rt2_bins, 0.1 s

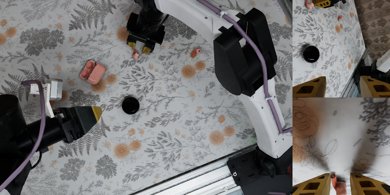R 417 -101 15, -15 30 -94, -62 -77 -15, 22. L 258 66 157, 15 -89 -44, -29 -46 84, 38. Camera 133 -6 762, 18 -8 -98, -36 -93 1

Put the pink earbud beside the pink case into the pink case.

0 129 128 131 128 129 128 195 128 128 128 128 128 128 153
